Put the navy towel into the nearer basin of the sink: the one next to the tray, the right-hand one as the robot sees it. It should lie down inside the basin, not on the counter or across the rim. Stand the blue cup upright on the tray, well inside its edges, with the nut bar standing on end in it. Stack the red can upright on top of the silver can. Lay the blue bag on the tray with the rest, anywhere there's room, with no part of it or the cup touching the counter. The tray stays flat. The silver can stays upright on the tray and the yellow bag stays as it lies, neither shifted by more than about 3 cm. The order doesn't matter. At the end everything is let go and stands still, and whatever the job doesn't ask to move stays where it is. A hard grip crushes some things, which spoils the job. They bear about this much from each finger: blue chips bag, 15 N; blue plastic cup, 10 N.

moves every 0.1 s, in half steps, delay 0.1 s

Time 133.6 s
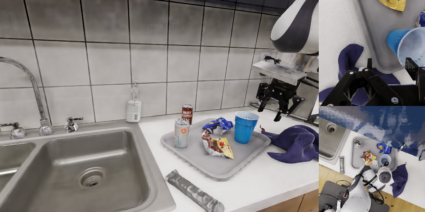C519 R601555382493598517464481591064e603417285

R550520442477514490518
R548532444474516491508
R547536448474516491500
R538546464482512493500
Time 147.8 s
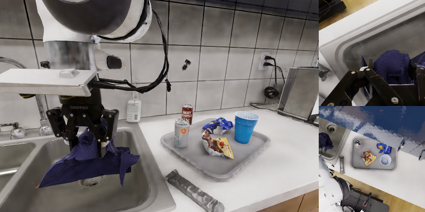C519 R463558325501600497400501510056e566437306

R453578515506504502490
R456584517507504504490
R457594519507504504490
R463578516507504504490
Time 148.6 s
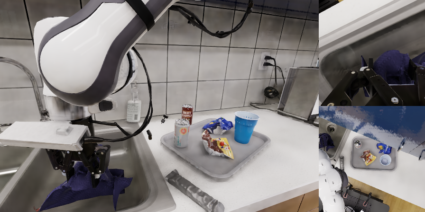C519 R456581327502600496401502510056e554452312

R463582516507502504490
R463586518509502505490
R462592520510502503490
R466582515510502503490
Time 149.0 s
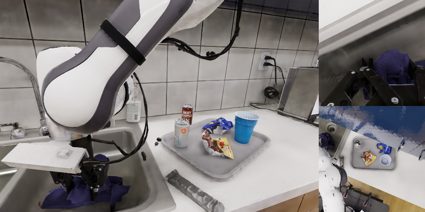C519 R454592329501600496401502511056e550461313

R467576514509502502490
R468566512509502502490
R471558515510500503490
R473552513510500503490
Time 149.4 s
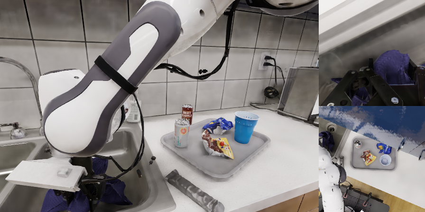C519 R452602329502600496401502511056e546469314

R475546513510500503490
R477540512510500503490
R480534511510498503490
R481532510510498503490
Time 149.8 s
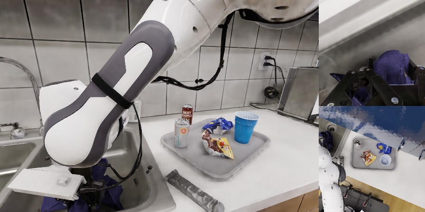C519 R450608330501600496401502512056e544473314

R482532508510498503490
R482534508509498502490
R485534505509498502490
R488530505509498502490
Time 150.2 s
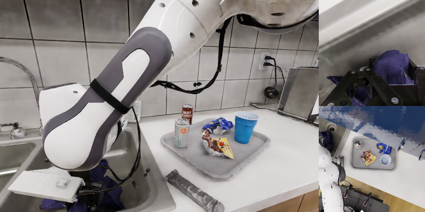C519 R449609331501600496401502513056e543475314

R489528504509496502490
R490524502509496502490
R490522502509496502490
R492522501509496502490
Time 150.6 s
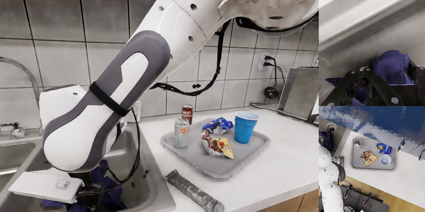C519 R449610332501600497401501513056e542477313

R493520499507498501490
R494516498
R496510499
R499504502
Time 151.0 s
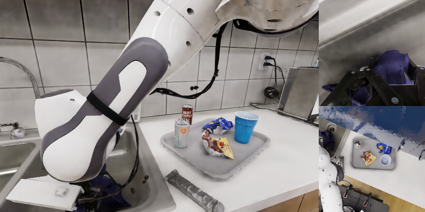C519 R448613331501600500401501510056e541478312

hold
hold
hold
hold
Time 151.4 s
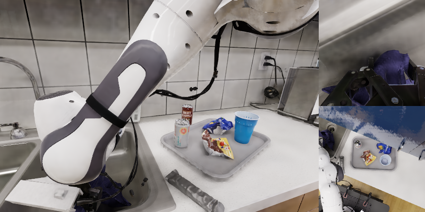C519 R448613332501600500401500511056e540478312

hold
hold
R501498498499500502522
R501498498499500502522
R501498498499500502522
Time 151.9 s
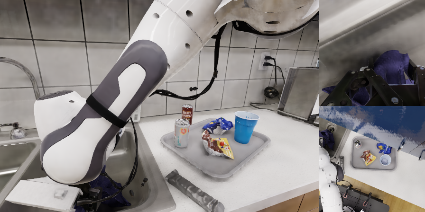C519 R447613332500600500401500512059e540478312

R501498498500500500516
R500494500500500500506
R499488502
R499488502
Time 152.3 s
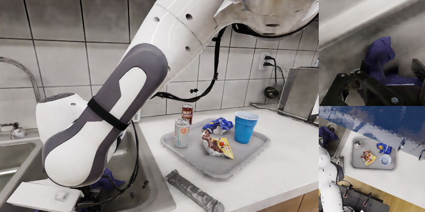C519 R448614331500600500401500512078e540479312

R499488502
R499488502
R500490500
R503492500
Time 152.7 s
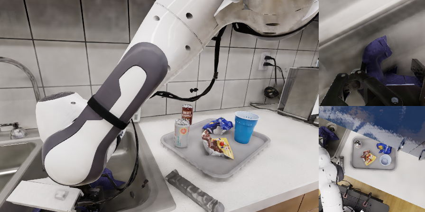C519 R447614332500600500401500512077e540479312

R504496498
R507500498
R508500497
R508500497
R507500498
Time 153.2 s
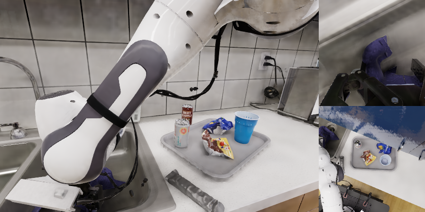C519 R447613332500600500401499512077e541478312

R504500498
hold
hold
hold
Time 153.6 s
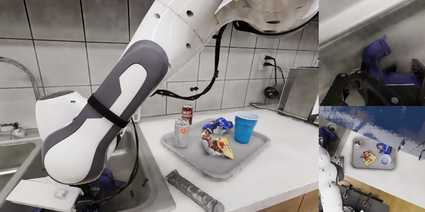C519 R448613332500600500401500512077e541478312

hold
hold
hold
hold
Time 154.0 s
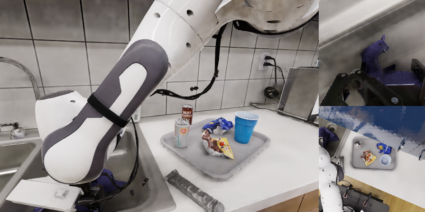C519 R448613332500600500401500512077e541478312

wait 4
R500476500
R500450500
R500406500
R504372498
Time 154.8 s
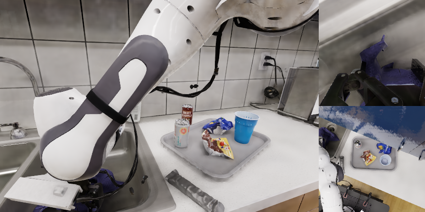C519 R447610332500600501401500511077e541475312

R517356499496498499500
R531356498494496498500
R551378499484484494500
R562400501474474491500
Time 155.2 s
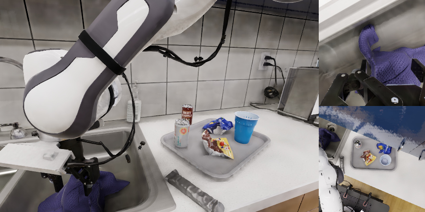C519 R447590332501600499401501512077e546463311

R574418503467466490500
R576428507461462490500
R574438509460462492500
R572442512458462493500
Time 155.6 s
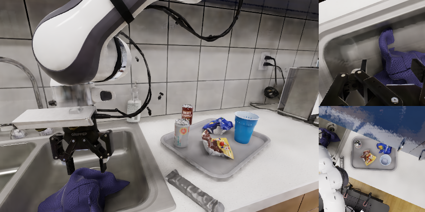C519 R459576333510598485401509496077e554455314

R567452518460462495482
R563460525460462495482
R562472532460464495485
R558484537457464495495
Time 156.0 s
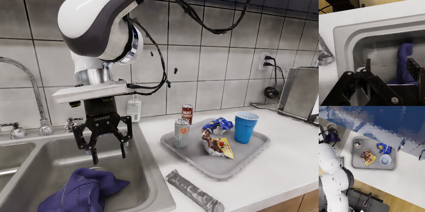C519 R473568336521593470404514475062e560454318

R554502544456466496500
R552516550456468496500
R527522542466478500500
R527526545466478500500
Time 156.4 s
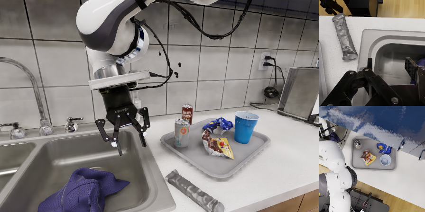C519 R486565341534584458412514455059e561459322

R535526548466474497500
R526524543474480499500
R532532549473476498500
R540536548471472496500
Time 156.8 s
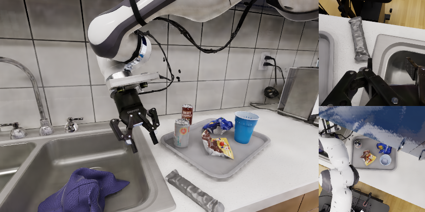C519 R494566345542575449417508444059e559468326

R550546540473470495500
R550556530474474496500
R534552522483482498500
R525552508492490501500
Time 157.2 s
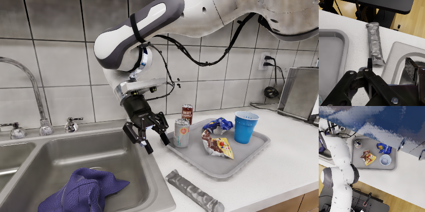C519 R503569349552565445426502433059e557476327

R519548503497494503500
R518542497
R518542497
R518540500502498504500
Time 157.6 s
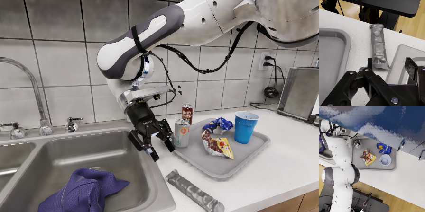C519 R507574347554562444427501431059e557478328

R519534503503498505500
R516530503503498505500
R515528505505498507500
R513526503506498505500
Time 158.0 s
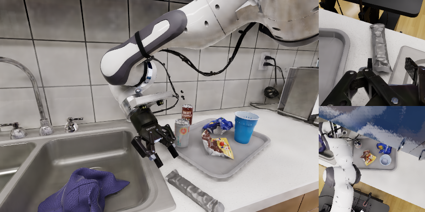C519 R509577345554561443427500431059e559478329

R512526505506498505500
R509522508506498505500
R505520510506498505500
R502518513506498505500
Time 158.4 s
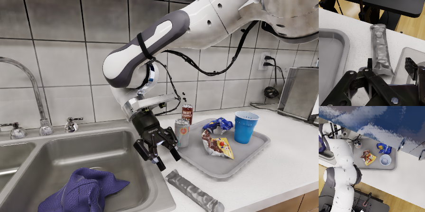C519 R511578344554561443428500431059e560476329

R501516514506498505500
R498516514506498505500
R501514511505498504500
R501508508
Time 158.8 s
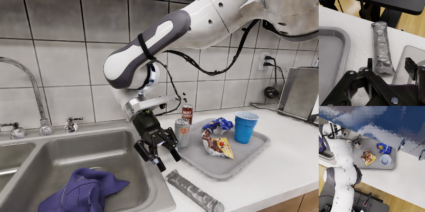C519 R511580345554563444428501431059e560476329

R500504506
hold
hold
hold
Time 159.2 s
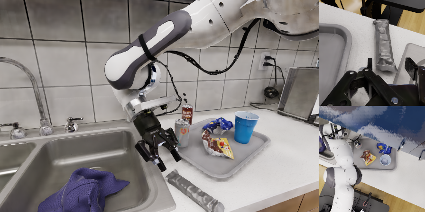C519 R511581346554564445428500430059e561475329

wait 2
R508512488
R514522481
R521528476
R522526477
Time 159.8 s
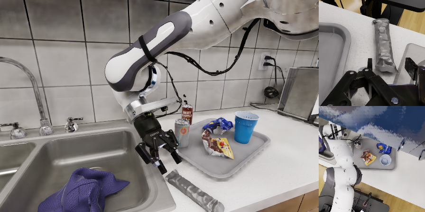C519 R512582345554564445429500430059e561475330

R520518480
R519512484
R516508487
R513508488
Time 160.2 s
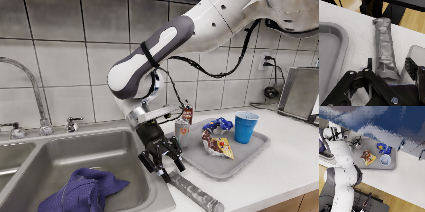C519 R515586342554564446429500429059e562474330

R513508488
R512508486
R509504489
R505502494
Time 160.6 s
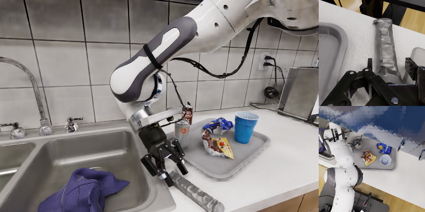C519 R517588340554564446430500429059e562473330

R503498497
hold
hold
hold
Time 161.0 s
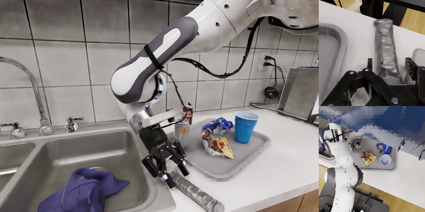C519 R517588340555564446430500429059e563473330

hold
hold
R497500497
R495500496
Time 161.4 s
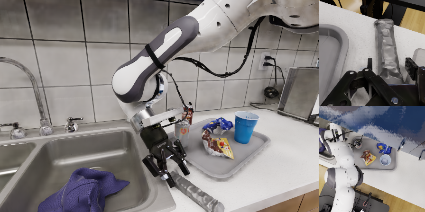C519 R518588340554564446429500430059e563472330

R495500496
R497500497
hold
hold
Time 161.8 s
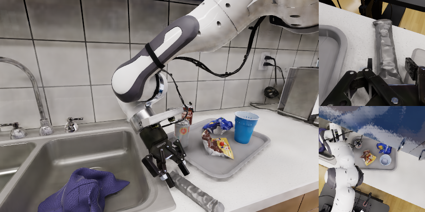C519 R517588340554564445428501430059e563472330

hold
R500502500499500502460
R500502500499500502460
R498502499499500502460
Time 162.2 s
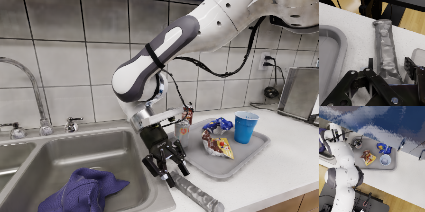C519 R517588340554564445428500430052e564472330

R498502499500500500460
R498500499500500500463
R500500500500500500469
R500500500500500500469
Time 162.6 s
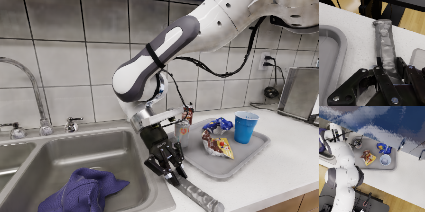C519 R517588340553564445428500430031e564472330

R500500500500500500469
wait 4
R502474501
R503448500
R513414503512504508490
R525386505522510514490
R539370507534514522490
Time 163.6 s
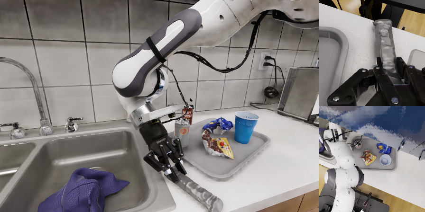C519 R516583341552567447428500431031e566467329

R554364504541516522490
R568366501544518522490
R575374496547518522490
R579384500547518522490
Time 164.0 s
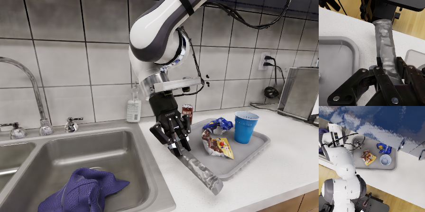C519 R519566344537582457422502437031e578444320

R583390505550518522490
R585398515549516523490
R588402523549514523490
R592408534549512523490
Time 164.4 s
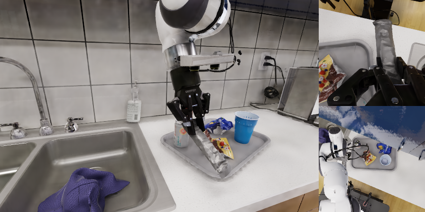C519 R528552347522594474415505447031e588424298

R594414541550512525490
R591422544549512523490
R589428547547510522490
R571440537538506517490
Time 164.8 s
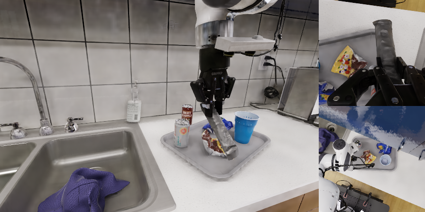C519 R540542354508600495410505456031e591415273

R564442539535506517490
R560444544536506520490
R550450540533504517490
R552452544533506517490
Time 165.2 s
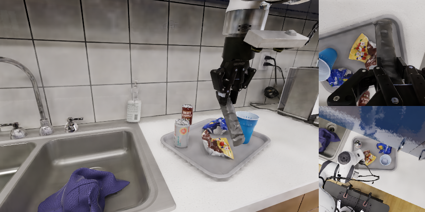C519 R551536361500599513407504463031e593415257

R552450550536506520490
R540456545530504518490
R543460548525504514490
R541462554521504510490
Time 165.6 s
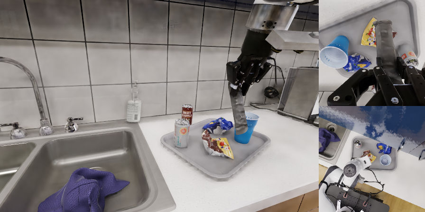C519 R561531368493596529405502469031e594415251

R538462557518502510490
R540466566515504507490
R547472574512504505490
R547476583510504503490
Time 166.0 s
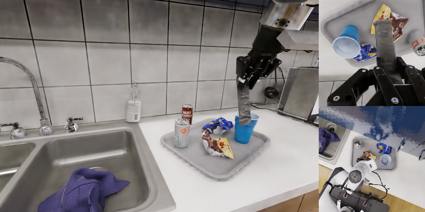C519 R570527375491592538403501474031e595415251

R531482571506502502490
R529486580505502504490
R531486587505502504490
R537488595506502502490
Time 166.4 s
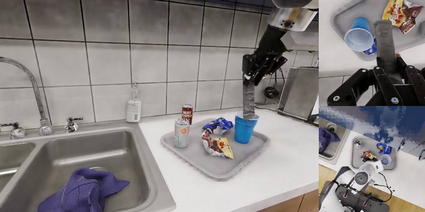C519 R577526383492591542402500480031e595414255

R532490586
R527492579503500500490
R522492572503500500490
R518490568
